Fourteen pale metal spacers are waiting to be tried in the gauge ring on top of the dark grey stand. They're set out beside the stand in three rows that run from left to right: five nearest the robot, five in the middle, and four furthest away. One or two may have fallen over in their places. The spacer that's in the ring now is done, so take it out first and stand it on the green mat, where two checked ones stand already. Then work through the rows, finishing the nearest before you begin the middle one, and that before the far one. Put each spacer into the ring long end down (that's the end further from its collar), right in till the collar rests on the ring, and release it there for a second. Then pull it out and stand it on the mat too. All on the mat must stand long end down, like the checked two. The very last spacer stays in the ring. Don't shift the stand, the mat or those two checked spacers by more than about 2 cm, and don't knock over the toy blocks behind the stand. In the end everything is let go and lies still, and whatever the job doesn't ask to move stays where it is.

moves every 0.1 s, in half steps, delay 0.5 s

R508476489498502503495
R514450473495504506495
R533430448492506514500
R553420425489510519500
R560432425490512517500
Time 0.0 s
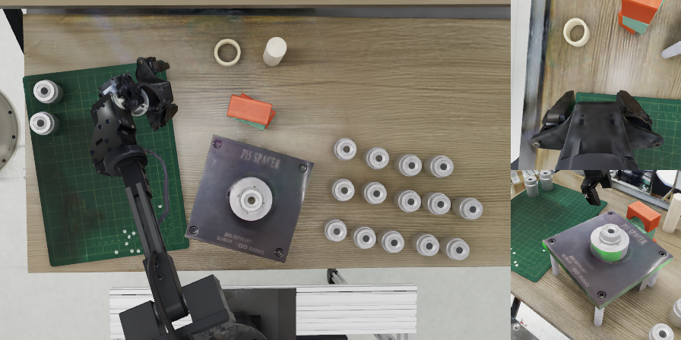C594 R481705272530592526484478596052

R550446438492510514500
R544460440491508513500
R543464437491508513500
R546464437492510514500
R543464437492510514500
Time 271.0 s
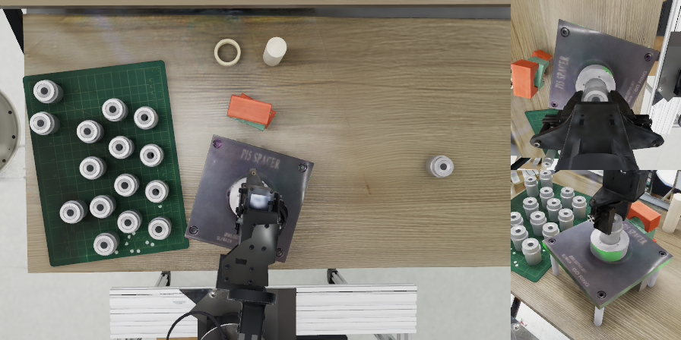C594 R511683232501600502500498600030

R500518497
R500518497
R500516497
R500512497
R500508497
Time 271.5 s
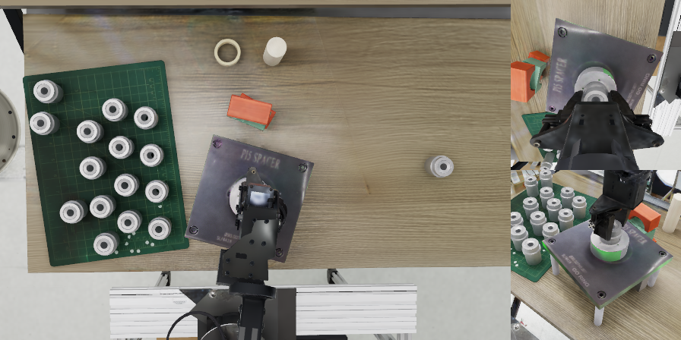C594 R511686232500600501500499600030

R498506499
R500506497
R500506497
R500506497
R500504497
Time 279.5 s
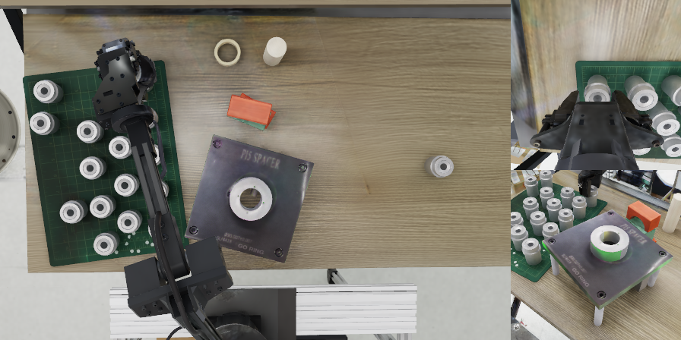C594 R469708275500600501487499599039

R519430509506504505500
R528428503506504502500
R550442492503502502506
R567456490503502502506
R578458488
R579464483
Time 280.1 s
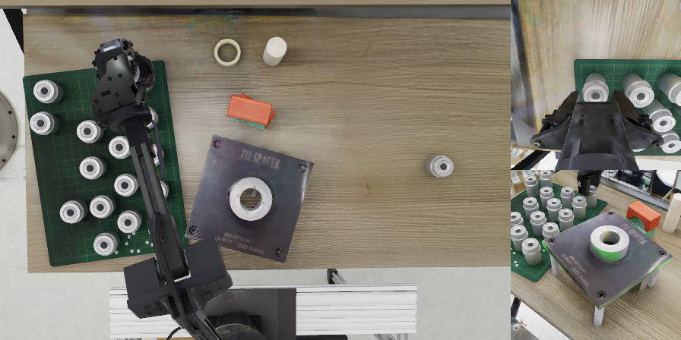C594 R469705275500600501487499599039

R577464482500504503500
R577462482
R580474482
R581486480
R583492479499504502500
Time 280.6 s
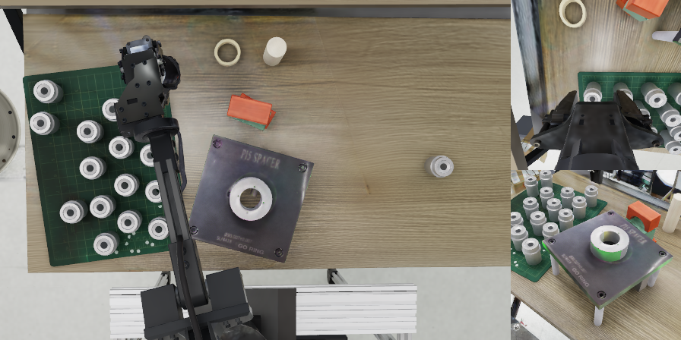C594 R480693274499600504488496599044

R583492479
R583490479500504503500
R581492477
R581492477
R581492477502504504500
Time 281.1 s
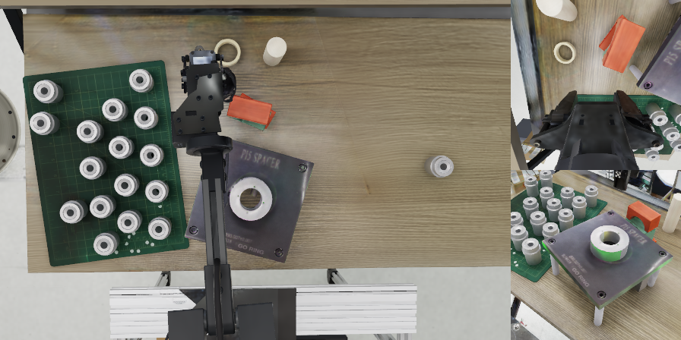C594 R497689269498600502488497599044

R581494477
R582494476
R582496476
R579498476502506501500
R580500475
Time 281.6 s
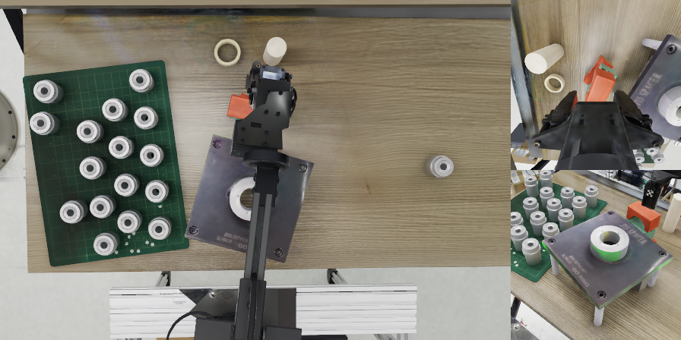C594 R515689264497600500488499599044

R579506473
R580506475
R580510475499504502500
R579512473
R578510475
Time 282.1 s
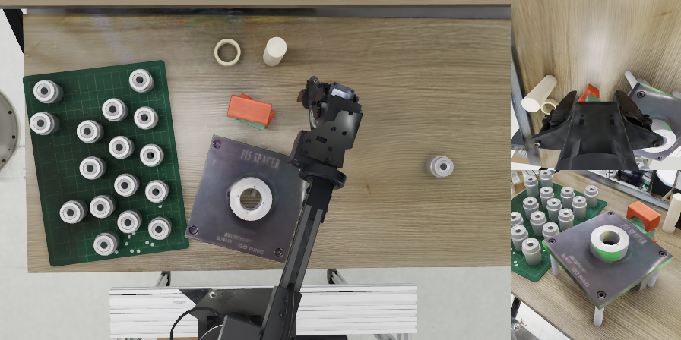C594 R533689259496600501489498599044

R579510473500504503500
R580510472
R580510472
R577510469498504503500
R577510469
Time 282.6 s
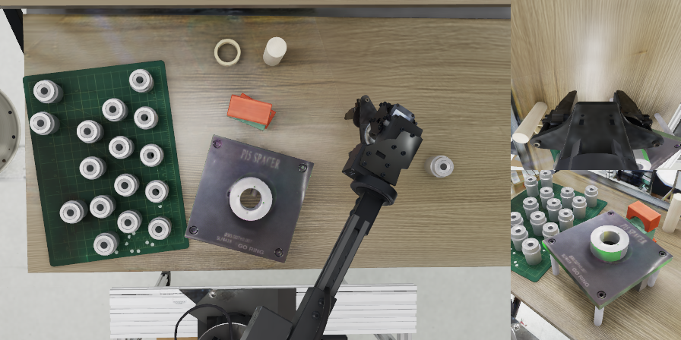C594 R550692254495600500490499599044

R577512469
R574512470
R564510473498502503500
R549508477
R536516482
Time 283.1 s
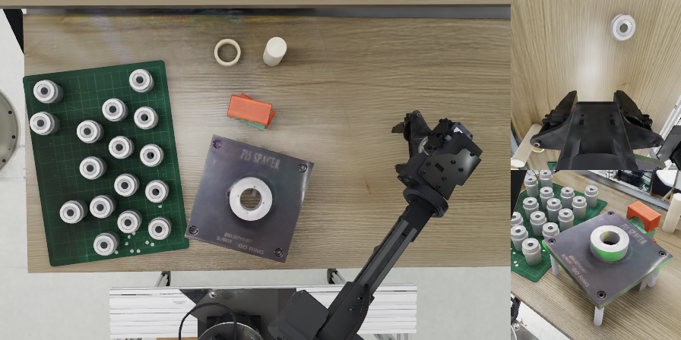C594 R567694249494600500491499600044

R526520484
R522520487
R520516490
R516510492
R512510494
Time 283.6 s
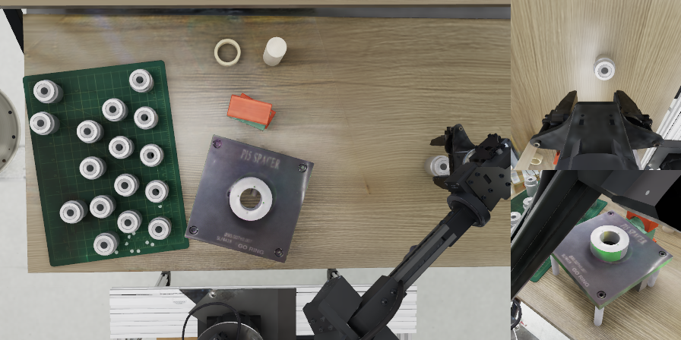C594 R581697245492600500492500600044

R511510495
R509512494
R506516495
R506508495
R506504495
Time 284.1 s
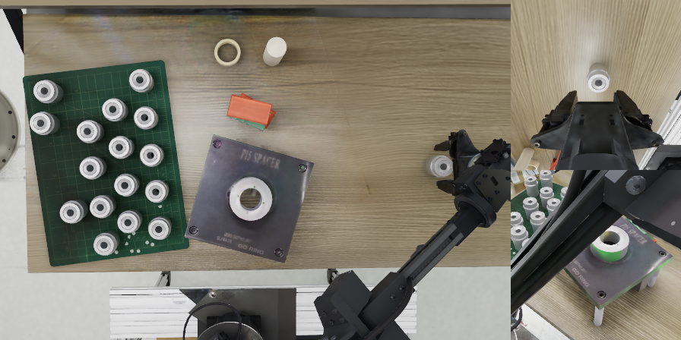C594 R583701243490599498492501600044

R506500495
R506498495
R506500495
R506500495
R505498496
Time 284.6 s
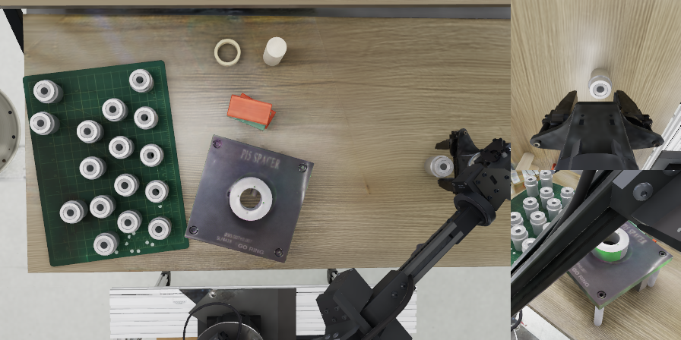C594 R584703243492600499492500600044

hold
hold
hold
R498518493
R497534488499500502500
R494530488
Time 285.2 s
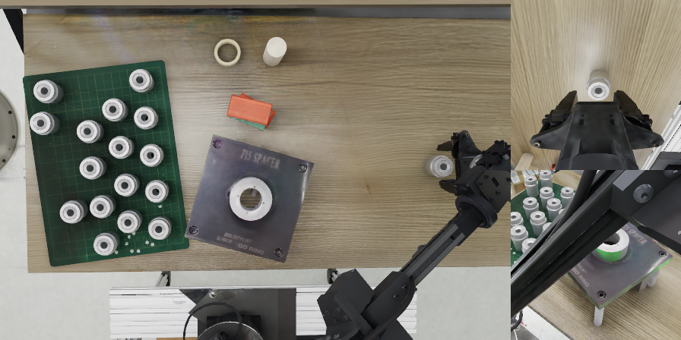C594 R585703243492600499492500600044

R499518494
R500508497499500502460
R497504498499500502460
R497504498500500500470
R498502499500500500472
R498502499499500502472
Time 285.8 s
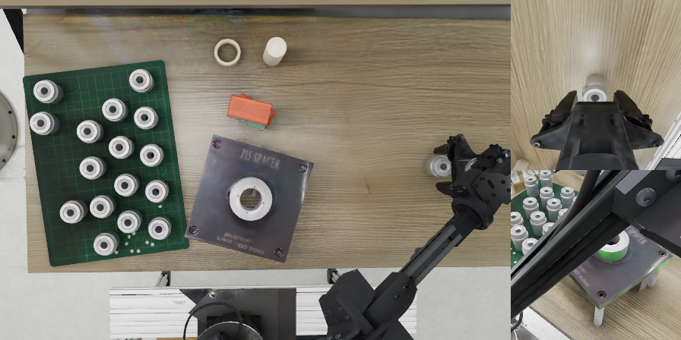C594 R585707242492600500492500600044

R497504498499500502472
R504480505502500497490
R509454514506500492490
R504432518506500492490
R493420517
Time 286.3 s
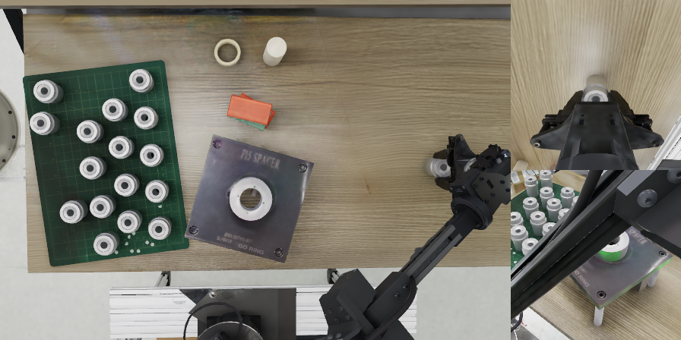C594 R585708242492600500492500600030

R472422529504500495490
R452432539505500494490
R432448535504500495490
R419454530
R420458518504500498490
R425456512
R428454504505502496490
R424454502505502496490
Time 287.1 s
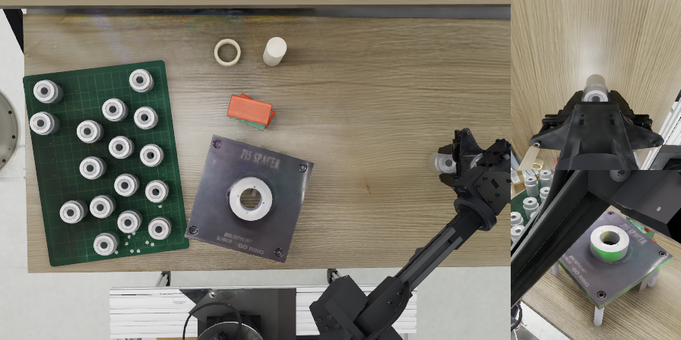C594 R581697245493600501494499600030

R424456499505502496490
R424456499507500498490
R424458496507500498490
R423460493507502498490
R425460490507502498490
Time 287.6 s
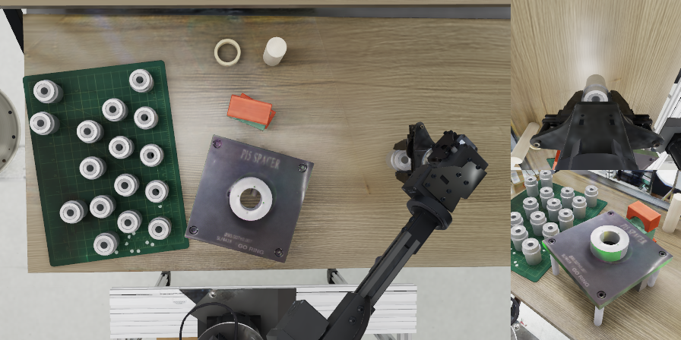C594 R563692245492600498495501600030

R425458490507500498490
R427458489507500498490
R423462486507500498490
R423462483507500498490
R423462481507500500490
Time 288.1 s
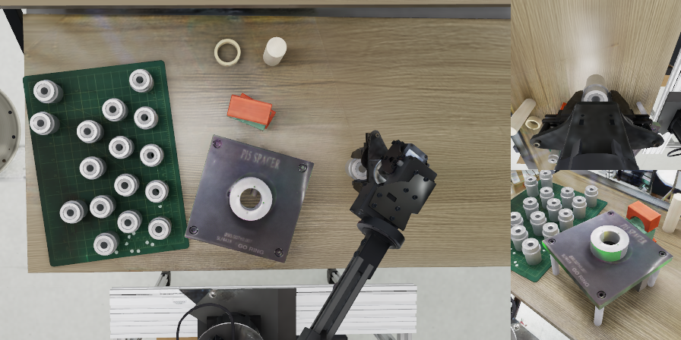C594 R547685242492600499497501600030

R424462479507500500490
R428464480
R449472488
R457478488
R458482487502502501490
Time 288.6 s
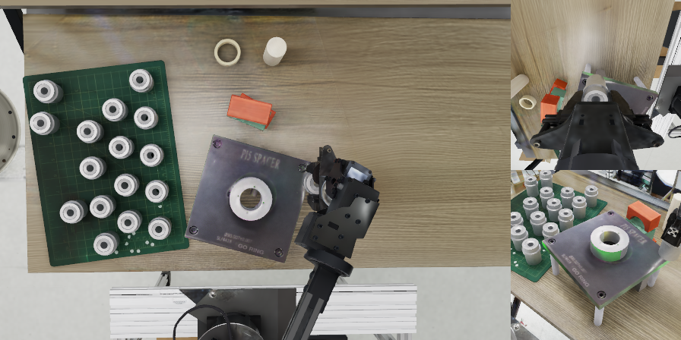C594 R531680238493600501500499600030

R459480485
R464482488
R471484492
R480494493
R486500495
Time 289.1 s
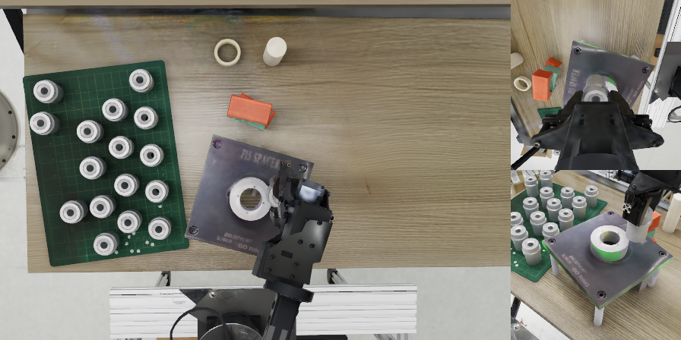C594 R518676234493600502501498600030

R487502498
R487502498
R487504501
R489500502
R492494501
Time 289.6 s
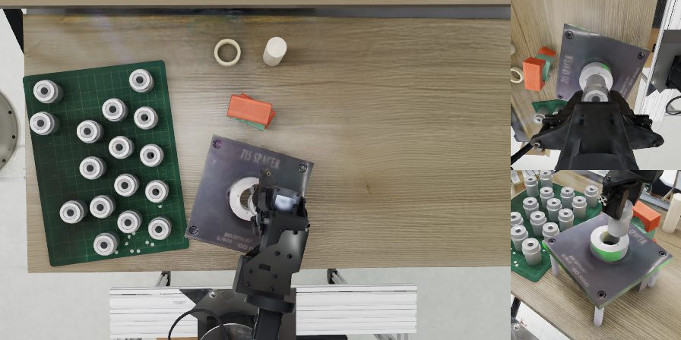C594 R513675232492600501500499600030

R492490501
R493488502
R493490502
R495490504
R496492502
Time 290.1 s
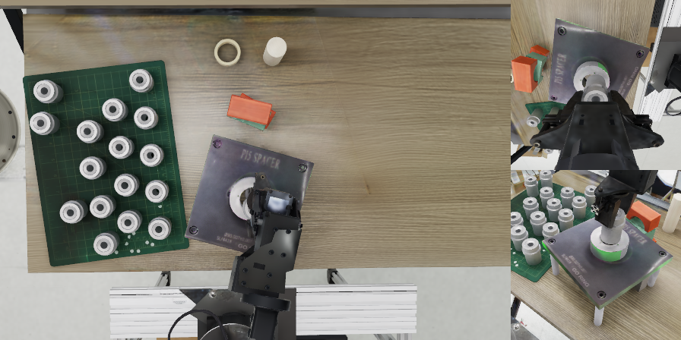C594 R512679230492600499500501600030

R498494503
R499496502
hold
hold
R500504500498500499490
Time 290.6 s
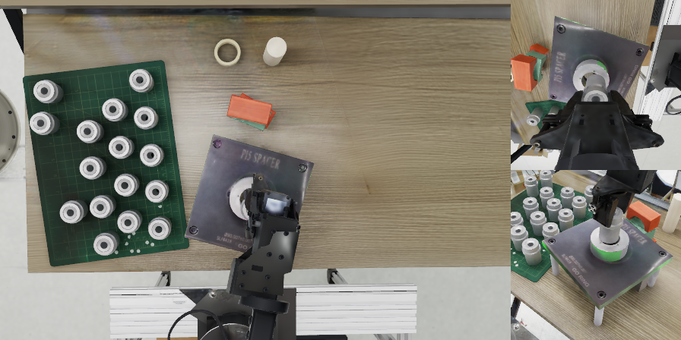C594 R511678230492600500501500600030

R500510500496500499490
R498514499493498500490
R498518499493500500490
R498520499
R500522497
R501522496
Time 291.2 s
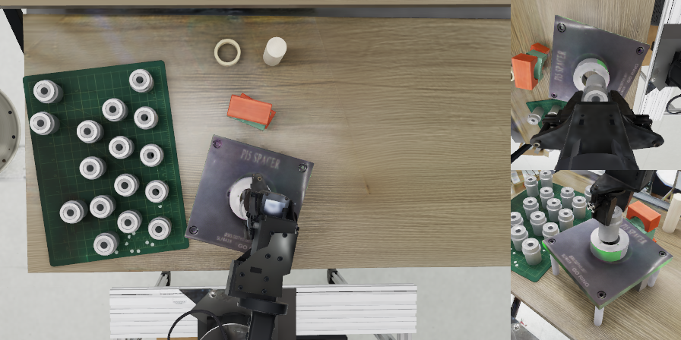C594 R511678230492600500501500600030

R502524497
R502524497
R502520497
R503520500
R502524497
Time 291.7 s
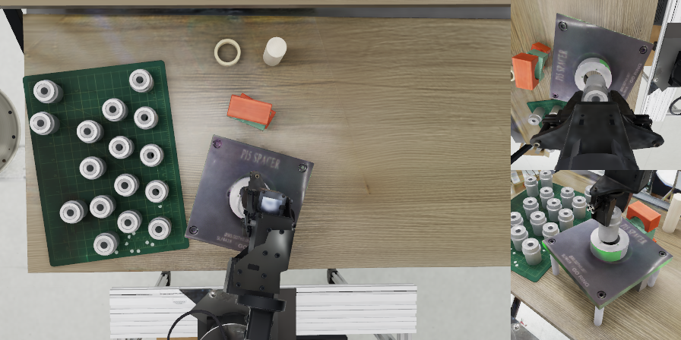C594 R510679231492600501501499600030

R502520494
R502520494
R502522497496498502490
R502520497493500502490
R502520494493500502490
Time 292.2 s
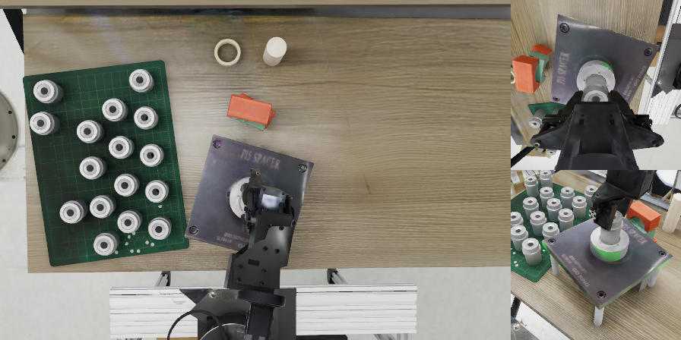C594 R510682232492600502502498600030

R502522494
R501520496
R501520496
R504522495
R504520495
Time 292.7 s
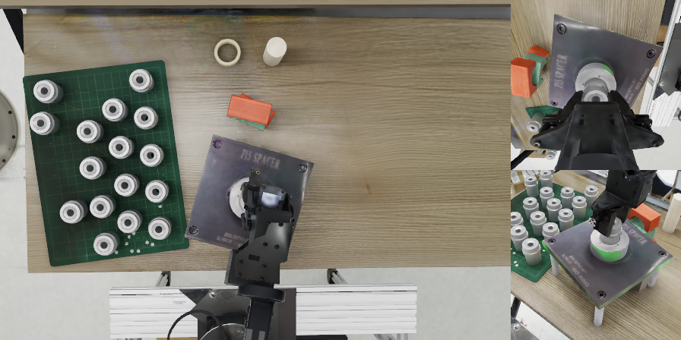C594 R510684232492600501502499600030

R501516496
R501512496
R501508496
R502508494
R502510494
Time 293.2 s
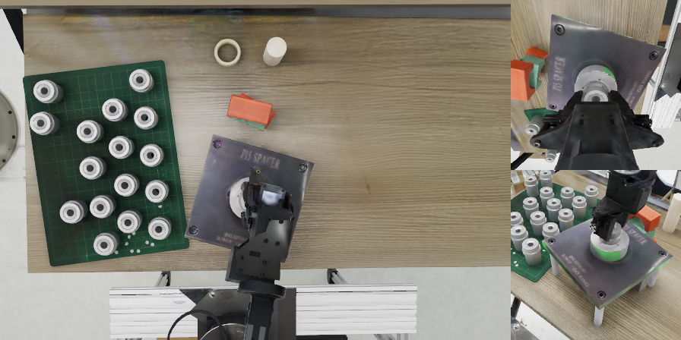C594 R511687232492600501502499600030

R501506496
R500504497
R500504497
R500504497
R500504497
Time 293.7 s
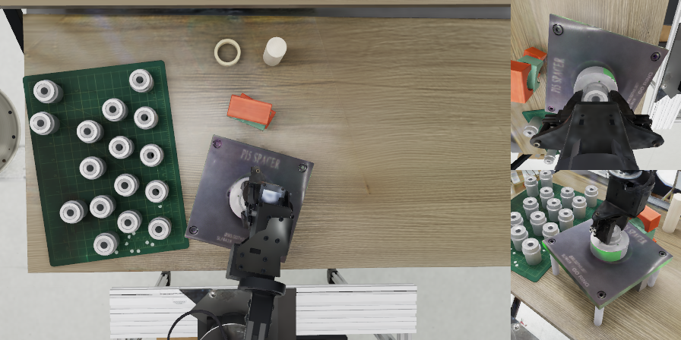C594 R510688232492600501502500600030

hold
R500502497499500502516
R500502497499500502516
R500502500500500500514
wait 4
R502464501
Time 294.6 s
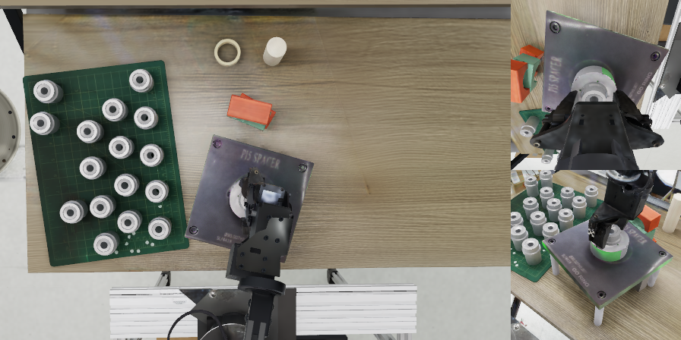C594 R510689231491600500501501600044

R500428500
R500410500
R502404504
R502440501
R502476501
R502492497
R502494497
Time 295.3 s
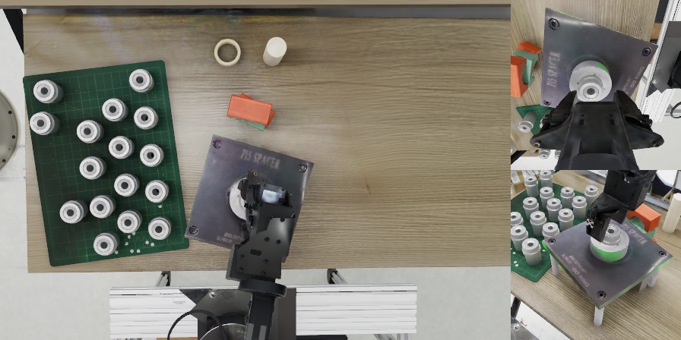C594 R509683230489599496499504600044

R502494497
R502494497
R501494498
R501496498
hold
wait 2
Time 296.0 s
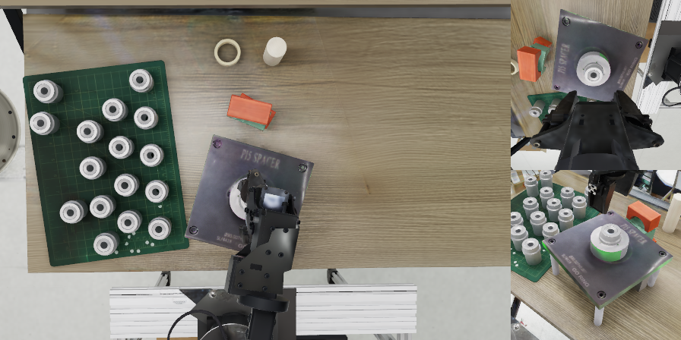C594 R509673231489599498499502600044

hold
hold
hold
hold
hold
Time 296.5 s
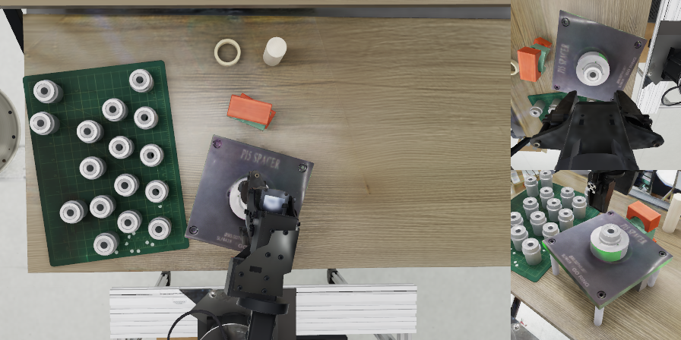C594 R509673231490599498499502600044

hold
hold
hold
hold
hold
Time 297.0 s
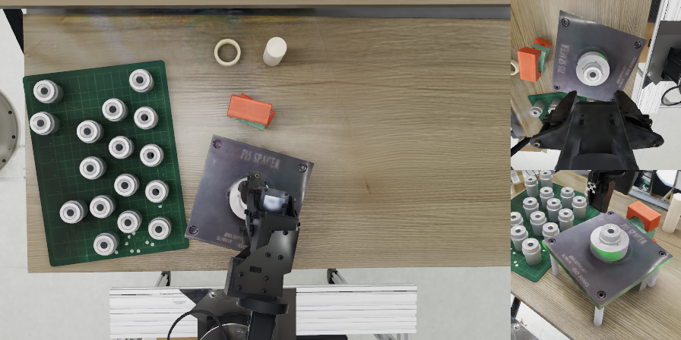C594 R509673231490599498499502600044

done
